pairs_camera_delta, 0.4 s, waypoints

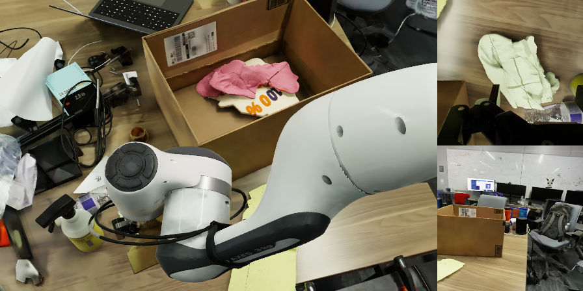R -132 165 825, -5 40 91, -91 36 -21, 87. Camera 996, 0 -51 -86

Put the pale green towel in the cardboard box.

position x=+4 y=+30 z=+17 rotation rx=-1.3 ry=-7.8 rz=-17.1 grip=+1
